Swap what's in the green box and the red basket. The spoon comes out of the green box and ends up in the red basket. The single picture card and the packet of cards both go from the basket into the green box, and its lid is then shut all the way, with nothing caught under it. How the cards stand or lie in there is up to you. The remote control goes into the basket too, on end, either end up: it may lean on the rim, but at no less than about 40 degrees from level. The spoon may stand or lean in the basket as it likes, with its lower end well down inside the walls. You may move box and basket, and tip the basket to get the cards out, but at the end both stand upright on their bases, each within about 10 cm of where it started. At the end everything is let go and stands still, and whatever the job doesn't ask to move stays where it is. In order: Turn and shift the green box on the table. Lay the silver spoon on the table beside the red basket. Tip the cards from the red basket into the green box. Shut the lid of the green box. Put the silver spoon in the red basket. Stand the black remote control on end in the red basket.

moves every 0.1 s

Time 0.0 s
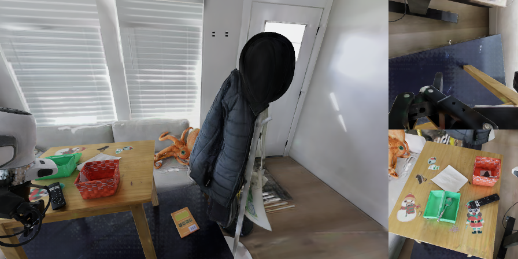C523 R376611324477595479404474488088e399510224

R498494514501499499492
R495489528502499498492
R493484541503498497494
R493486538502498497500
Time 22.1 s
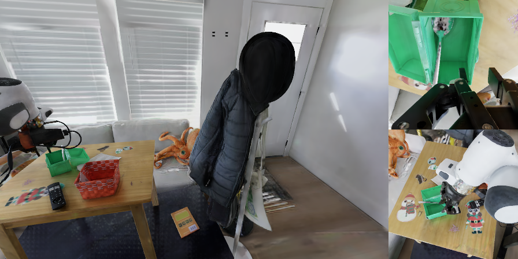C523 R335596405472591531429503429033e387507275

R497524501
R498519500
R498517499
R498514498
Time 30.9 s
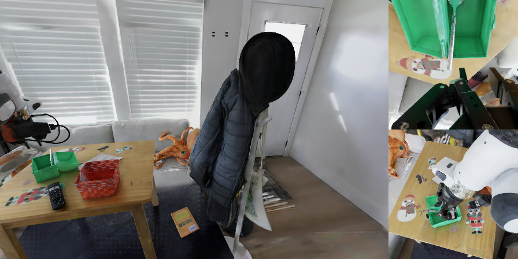C523 R328585406472589536424502435033e387506273

R499493525498505501500
R499494521498505501500
R500492520498505500500
R500492518499504500500
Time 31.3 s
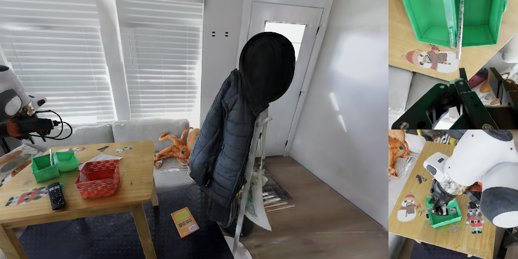C523 R327583412472589537421501438033e386508278

R500493515499504500500
R501494513499503500500
R501495511499503500500
R501495510499503500500
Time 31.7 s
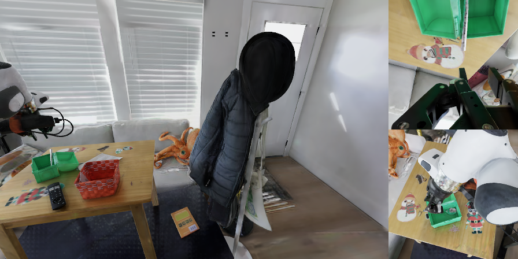C523 R327581416473589538420501440033e385509281

R501496510499503500500
R501497508
R501498505
R501499503
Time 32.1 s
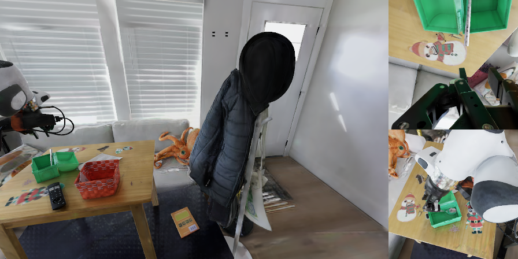C523 R327580418473588538419500441033e385509282

hold
hold
hold
hold
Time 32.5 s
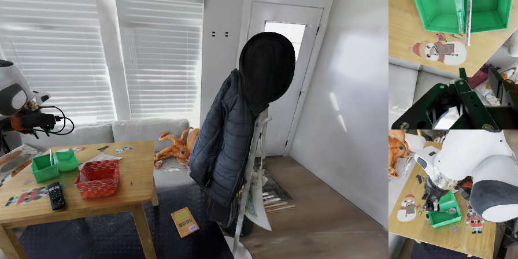C523 R327580418473589538419500442033e385509282

hold
hold
hold
hold
hold
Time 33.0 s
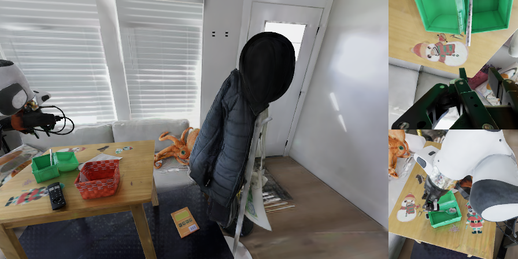C523 R327580418474589537419500442033e385509283

hold
hold
hold
hold
R500515501
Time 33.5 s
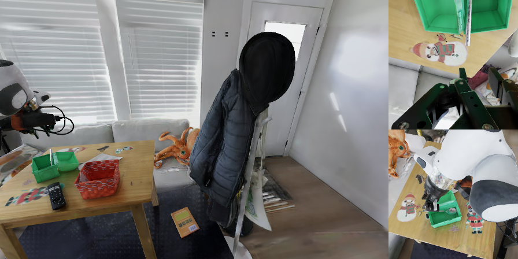C523 R327580418474589537419500442033e385509283

R501530503500501500500
R501529503
R500534504
R500532504502502501500
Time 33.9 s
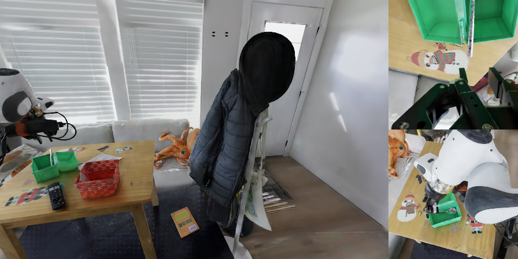C523 R327589419474590536418499442033e384511286

R500530503
R499527503
R498522503
R498517503
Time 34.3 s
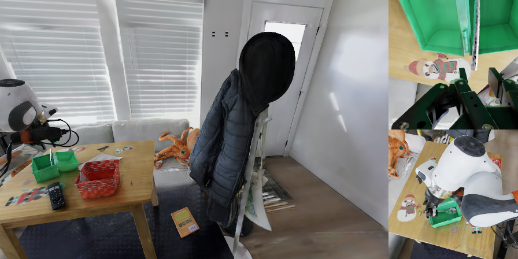C523 R327597421474590536418499443033e384512289

R498514503
R498512502
R499508501
R499507501
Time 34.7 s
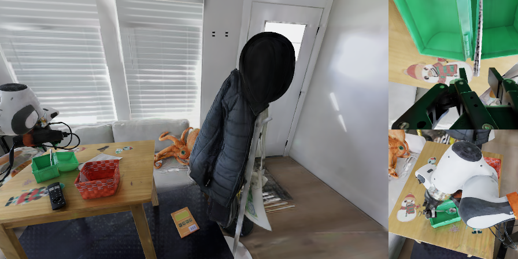C523 R326600422474590536418499443033e383513291

R498507502
R498509502
R498508502
R498506502
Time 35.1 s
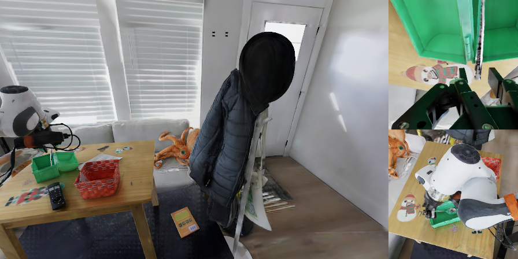C523 R326602422474590536418499443033e383514292

R498503501
hold
hold
R499500500502501500468
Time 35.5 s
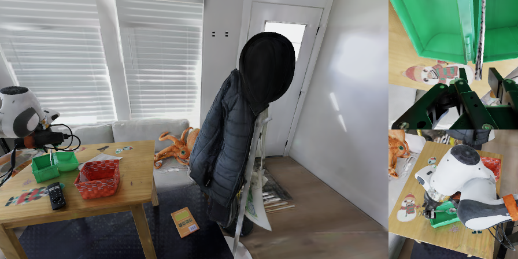C523 R326602423474589536418499443031e383514292

R499501499502501500468
R500502498501500500471
R501502498501500500481
R503501498500500500491
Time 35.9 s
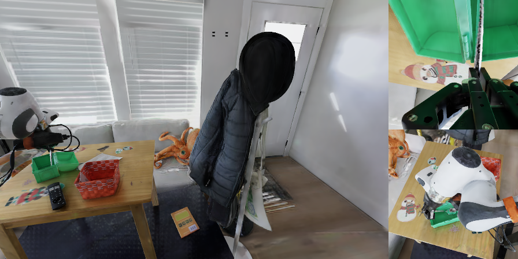C523 R325602423474589538417500444008e383514292

R503501498500500499493
R503501498500500499493
R503501498499500499493
R503501498
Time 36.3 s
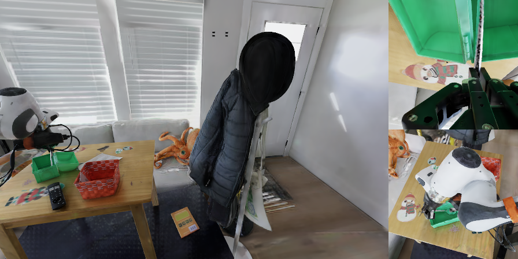C523 R325602423474589538417500444008e382514292

R502501498
R502500498
R502500498
R501500498
R501500498
R501500498
R500500498
hold
R496489498
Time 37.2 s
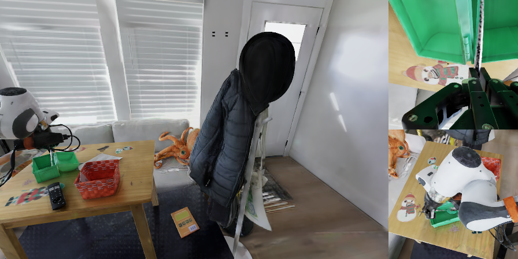C523 R326602422475589537417500444008e382514292

R491479499
R489463501496500498493
R487449505494500496493
R499445510493501495493
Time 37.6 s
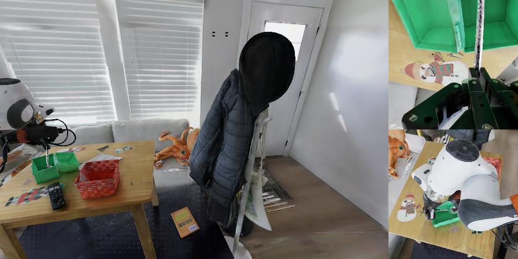C523 R325595420478592532418500443008e382513290

R510447515493501496493
R525463517494501497493
R535477519496501498493
R539487519497500499493
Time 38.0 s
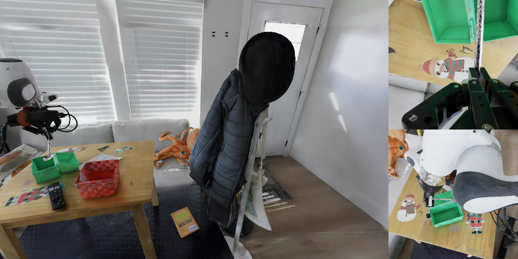C523 R334584421484595525416500446008e383513291

R540493519498498499493
R539494519498498499493
R538494518498497500493
R537495518498497500493
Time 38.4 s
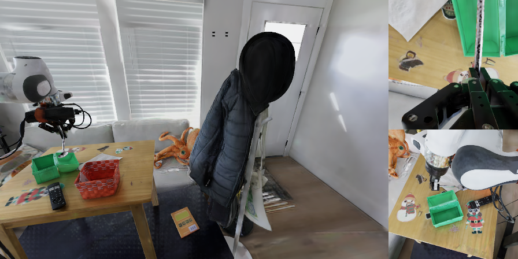C523 R349583423488597522415501448008e386513292

R537495519498497501493
R537496519498497501493
R537496520498497502493
R536497520498497502493
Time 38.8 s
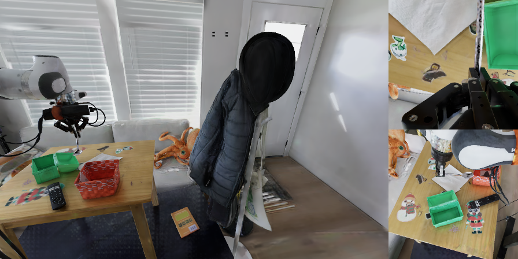C523 R365583424492598518414502449008e389514293

R536497521498497502493
R535497521498497502493
R535496521498497502493
R536496522498497502493
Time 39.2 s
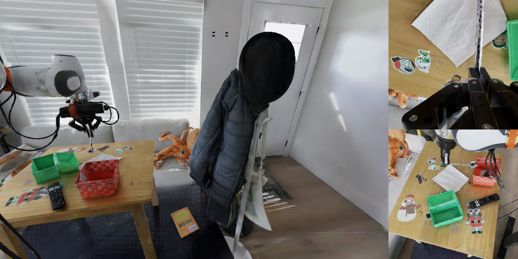C523 R379583425494599514414502450008e391515296

R536497522499497502493
R537498523499497502493
R537499523499497502493
R537503523499497502493
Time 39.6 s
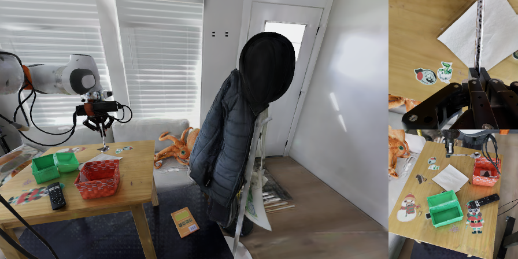C523 R394583427496599510413502451008e394518300

R537507524499497502493
R532509523499496502493
R530517523499496502493
R528523523499497501493
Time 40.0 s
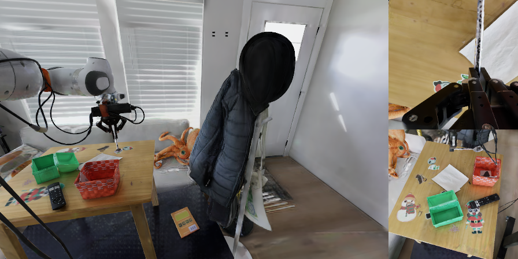C523 R406587428498600506413501451008e397521305

R525525523499497501493
R523530522499497501493
R523533521499497501493
R523535521499497500493
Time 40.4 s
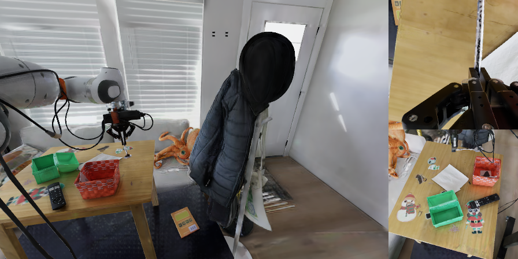C523 R414596430499600501412500452008e399525309

R523538521500497500493
R522537522500496500493
R519535523501496499493
R514525524503496500493
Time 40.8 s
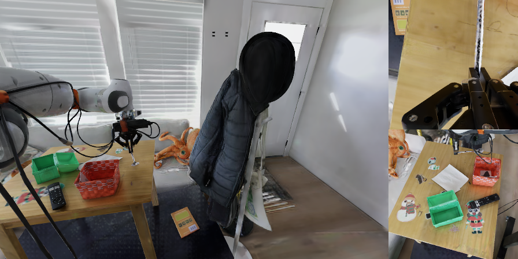C523 R421608430500600496412498453008e401530314

R508522523504496500493
R504518522505496500493
R502517521505496500493
R501516519505496501493
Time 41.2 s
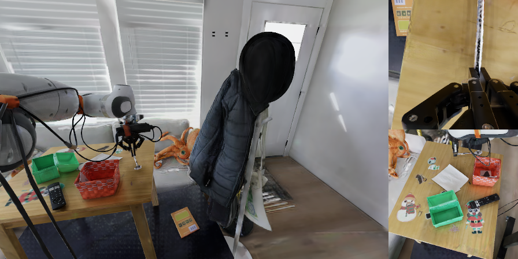C523 R423613431501600496412499452008e401532316

R501515518504497501493
R501513516504497501493
R500512516505497501493
R500512516505497501493
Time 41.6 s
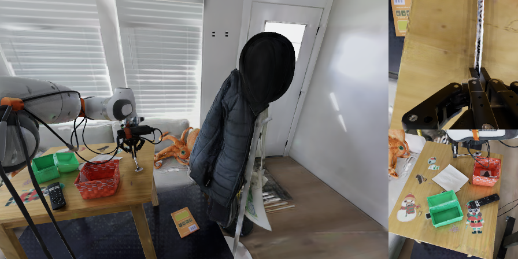C523 R423616432501600496412499452008e402533317

R500513515505497501493
R499511515504497501493
R499509515504497501493
R499506515505497501493
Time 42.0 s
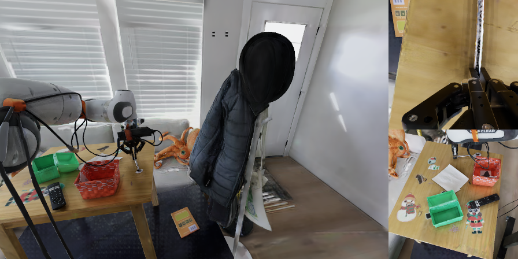C523 R423618432501600496412499452008e402534317

R499504515505497501493
R499504515505497501493
R499504514504497501493
R499504512503497501493
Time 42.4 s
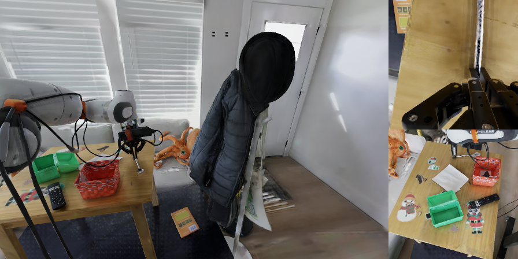C523 R423619433501600498413500451008e402534317

R498503509502498502493
R498503507
R498503506
R498503506501499502519
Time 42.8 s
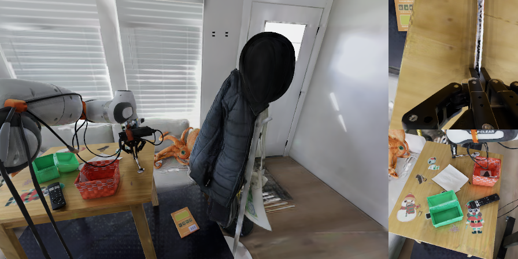C523 R423619434501600499413501450008e402534317

R497503506501499502519
R497503505501500502518
R497503503501500502508
R496503502
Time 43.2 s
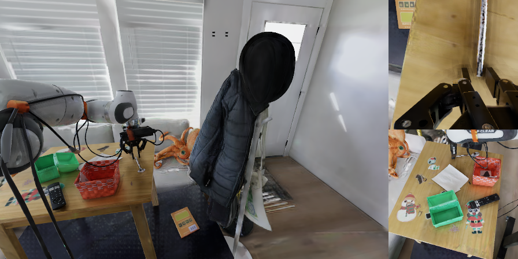C523 R424619435501600500414500450027e402534318

R496503501
R496503501
R496503501
R497503501
R497503500
R498503500
R498485499
R498466497
